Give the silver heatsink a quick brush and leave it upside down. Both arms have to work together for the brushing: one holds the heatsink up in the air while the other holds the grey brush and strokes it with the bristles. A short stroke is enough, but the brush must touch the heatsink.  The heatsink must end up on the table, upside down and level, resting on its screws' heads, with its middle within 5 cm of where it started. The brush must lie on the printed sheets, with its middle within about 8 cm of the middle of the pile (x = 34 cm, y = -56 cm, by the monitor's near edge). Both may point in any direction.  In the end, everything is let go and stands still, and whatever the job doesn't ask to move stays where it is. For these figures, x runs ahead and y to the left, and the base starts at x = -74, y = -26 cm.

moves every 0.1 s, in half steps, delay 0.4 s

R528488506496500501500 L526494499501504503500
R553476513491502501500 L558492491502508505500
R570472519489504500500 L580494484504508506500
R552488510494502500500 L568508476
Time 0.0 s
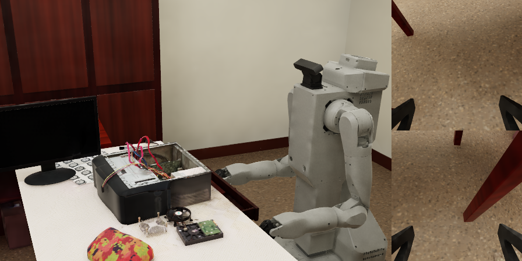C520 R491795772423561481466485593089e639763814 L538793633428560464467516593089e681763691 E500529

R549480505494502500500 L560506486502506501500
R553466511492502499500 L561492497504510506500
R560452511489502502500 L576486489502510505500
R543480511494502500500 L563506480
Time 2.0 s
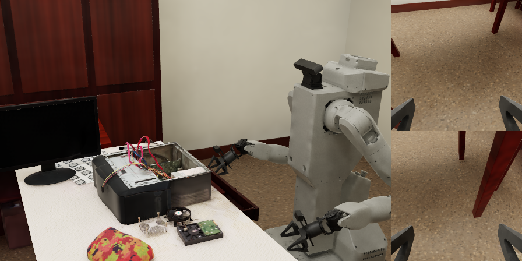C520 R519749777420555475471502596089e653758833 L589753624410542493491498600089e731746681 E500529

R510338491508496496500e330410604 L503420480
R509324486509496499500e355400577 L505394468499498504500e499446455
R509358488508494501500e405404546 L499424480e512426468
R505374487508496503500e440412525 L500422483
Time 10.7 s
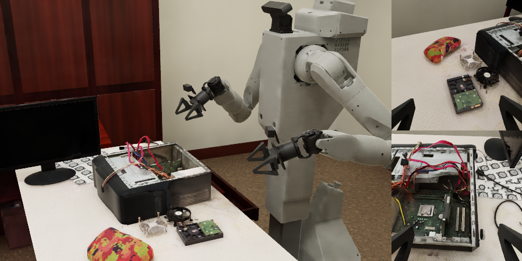C520 R481652711426553457450501587089e563682815 L543651579407536493492500600089e688665624 E500529

B519506500
B519507500
B519507500
B519507500
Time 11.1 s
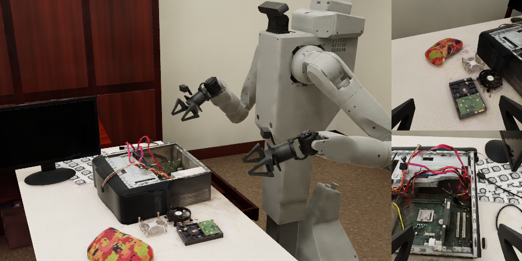C520 R477652708426553457450501587089e559682812 L539651576407536493492500600089e684665621 E500529

B519506500
B519506500
B519506500
B519506500
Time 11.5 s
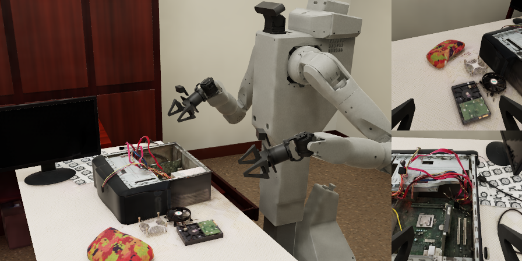C520 R473652705426553457450501587089e554682809 L535651573407536493492500600089e680665618 E500529

B519506500
B519506500
B519506500
B519506500
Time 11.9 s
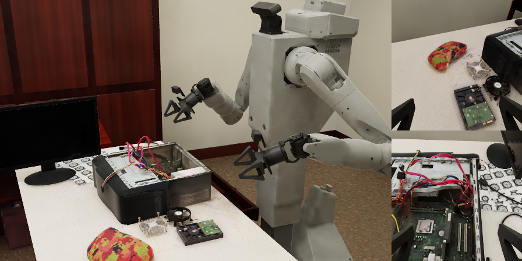C520 R469652702426553457450501587089e550682806 L531651570407536493492500600089e676665615 E500529

B519507500
B519507500
B519507500
B519506500
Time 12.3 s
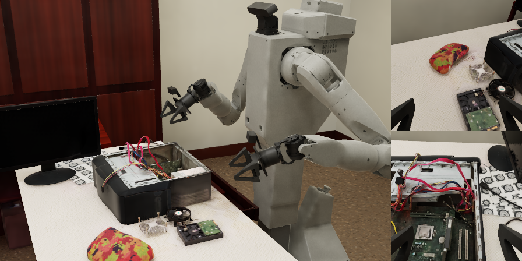C520 R465652700426553457450501587089e546682803 L527651567407536493492500600089e672665612 E500529

B519506500
B519506500
B519506500
B519506500
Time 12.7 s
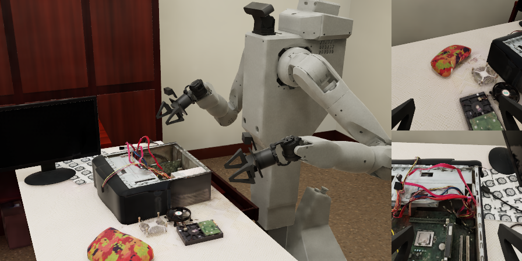C520 R461652697426553457450501587089e542682800 L523651564407536493492500600089e668665609 E500529

B519506500
B514505500
B509504500
B505503500
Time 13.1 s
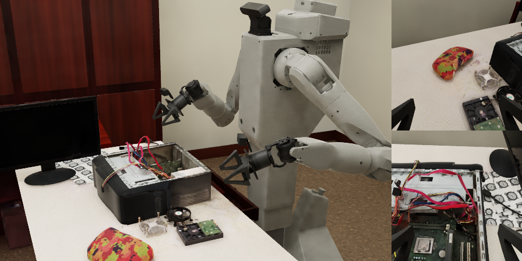C520 R457652694426553457450501587089e538682797 L519651561407536493492500600089e664665606 E500529

hold
hold
E501595
E500595
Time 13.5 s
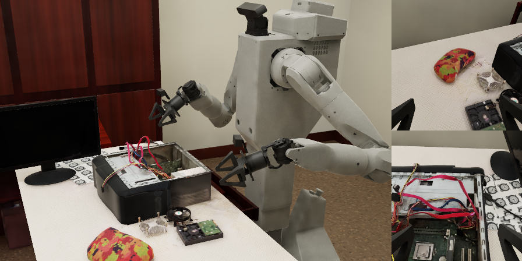C520 R454652692426553457450501587089e536682795 L516651559407536493492500600089e661665604 E500531

E500548
E500507
hold
hold
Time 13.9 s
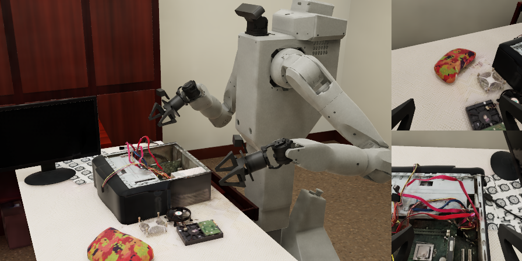C520 R454652692426553457450501587089e535682795 L516651559407536493492500600089e661665604 E500541

R510500472502494501460
R522502444503490499460
R525502430503488499460
R510490459500494500478e487488476 Le501484504
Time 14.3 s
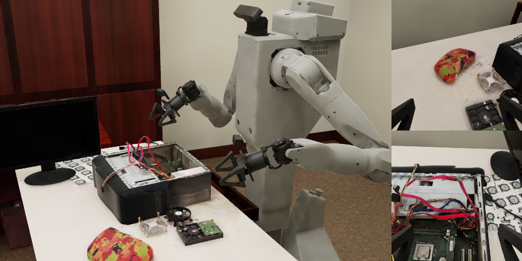C520 R454652692426553457450501587089e535682794 L516651559407536493492500600089e661664604 E500548

R510490459500494500494
R518498445503490499500
R526502429503488497500
R514492456501494498500e488484474 Le502480505
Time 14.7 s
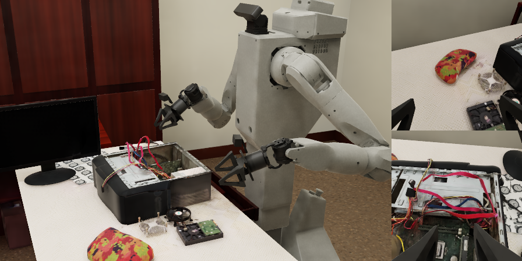C520 R459654680430554453444500583031e533682790 L516650559407536493492500600089e661663604 E500548

R510490459501494498500
R516498444503490499500
R523498430503488499500 Le499498502
R514492456500492500500 Le499492504
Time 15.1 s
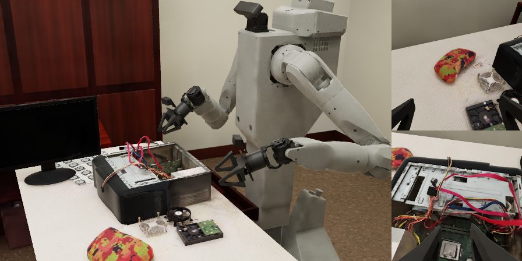C520 R464655670434555449438500579031e530680785 L516651559407536493492500600089e662661605 E500548

R511494457501494498500
R518500443503490499500
R526504429503488497500
R517494453501492498500
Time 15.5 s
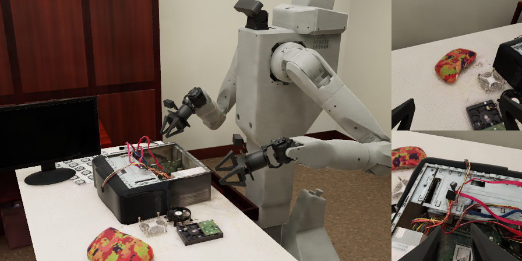C520 R468655659438556445433500575031e526679779 L516651559407536492492500600089e662659606 E500548

R514494456503494499500
R518500443505492498500
R525500430503488497500e468490452 L501496498e498498499
R514488454501492498500e474498465 L501494498e496508499
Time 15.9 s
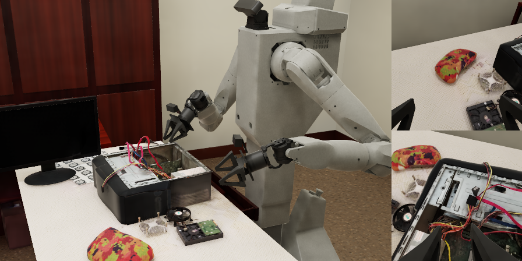C520 R472656648443557442428500570031e522678772 L516651559407536492492500600089e662658606 E500548

R512492455500492500500e474500467 Le496510499
R521500442503490499500e469500457 Le497512497
R528508429503488497500
R517498453501492498500
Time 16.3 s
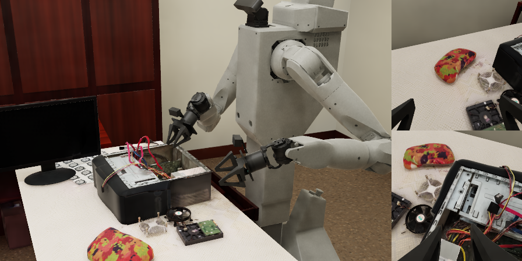C520 R475657638447559440424499565031e519676764 L516651559407536493492500600089e662657606 E500548

R512502455501492498500
R518512445503490497500
R521516431505490498500
R520504450501492498500
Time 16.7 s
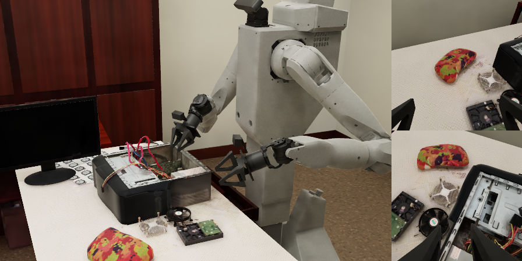C520 R480657627452561437420499560031e515675757 L516651559407536493492500600089e662657606 E500548

R512512453504494495500
R510530448508494495500
R507538439510494495500
R514518456504496495500
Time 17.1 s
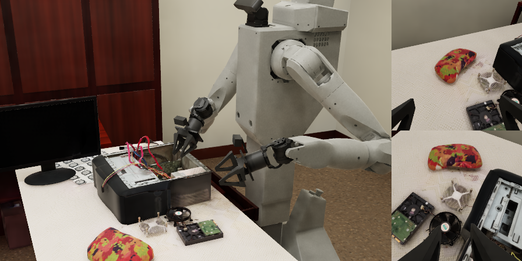C520 R484659616457563435416499555031e511673749 L516650559407536493492500600089e662657607 E500548

R507526464506498494500
R502546460512500491500
R495562454517500489500
R501536468511500493500
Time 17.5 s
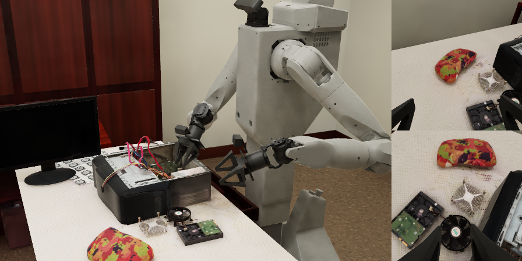C520 R486665607461568438415499552031e509671740 L516650559407536493492500600089e662657607 E500548

R498534476510502495500 Le503492499
R493554478515506493500 Le505476504
R487564476519506490500
R498538482512504491500
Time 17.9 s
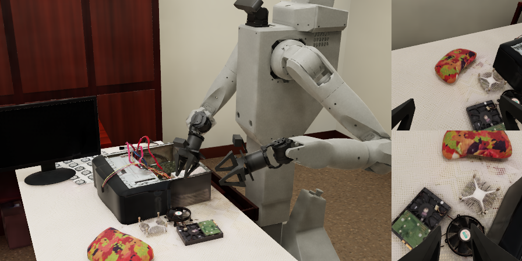C520 R486675600467575443414501551031e508669733 L516650559407536493492500600089e662657607 E500548

R496528488511504493500
R495522490508504495500 Le502480505
R493526491508504495500 Le501488504
R496526494508504495500
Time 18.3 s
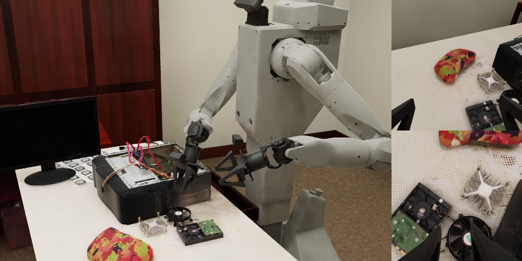C520 R485686597470582452416500554031e509667728 L515650559407535493492500600089e663655607 E500548

R493518495508504496500
R498510495505502498500
R498508495503502497500
R497512497503502497500
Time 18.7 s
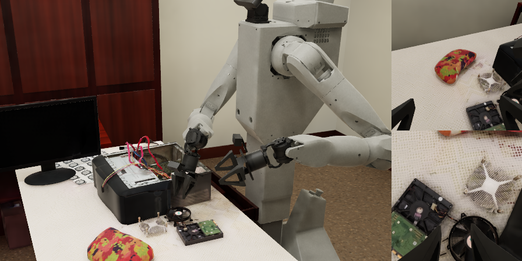C520 R483692595471585457417500556031e511664724 L515650559407535493492500600089e663653607 E500548

R497514497505502498500
R497512497505502498500
R499504497
hold
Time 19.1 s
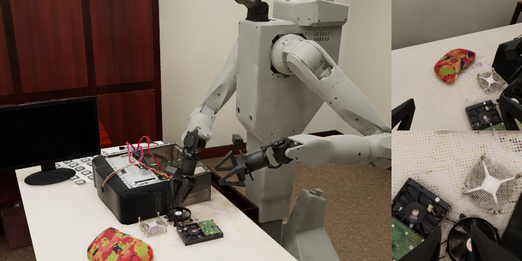C520 R483694594472587460418500557031e511663722 L516650559407536493492500600089e663651607 E500548

hold
hold
hold
hold
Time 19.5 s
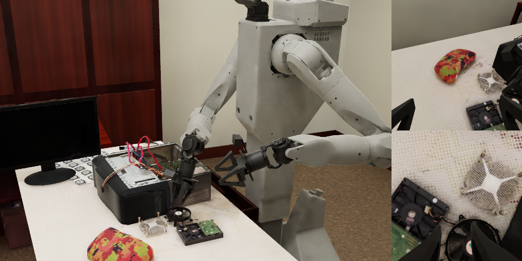C520 R482696594472588461419500558031e511662721 L516651559407536493492500600089e663651607 E500548

R487516489
R473536480
R466542475e455460484
R465534479e448454485
R467514486
R465510490
R479516488e472470490
